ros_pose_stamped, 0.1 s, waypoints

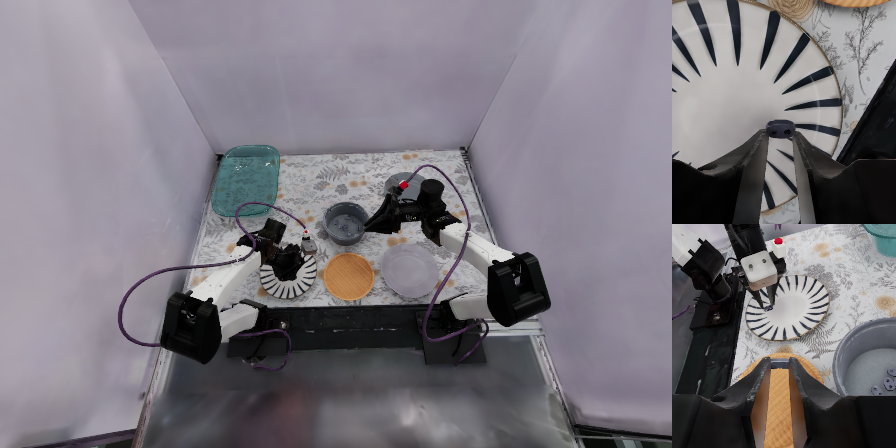R 239 -48 230, -3 100 -8, 96 1 -29, 15. L 154 194 60, 6 -47 -88, -90 -40 16, 20. Camera -179 38 941, 51 1 -86, -2 -100 -2
right_pose: {position: {x: 0.2385, y: -0.0478, z: 0.2300}, orientation: {x: -0.582, y: -0.448, z: -0.397, w: 0.551}}
right_gripper: {position: 0.0149}
left_pose: {position: {x: 0.1544, y: 0.1944, z: 0.0602}, orientation: {x: 0.822, y: -0.514, z: 0.153, w: 0.190}}
left_gripper: {position: 0.0205}

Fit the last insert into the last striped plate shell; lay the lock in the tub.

right_pose: {position: {x: 0.2378, y: -0.0263, z: 0.2305}, orientation: {x: -0.575, y: -0.455, z: -0.395, w: 0.554}}
right_gripper: {position: 0.0000}
left_pose: {position: {x: 0.1865, y: 0.1226, z: 0.1129}, orientation: {x: 0.718, y: -0.500, z: 0.320, w: 0.362}}
left_gripper: {position: 0.0000}
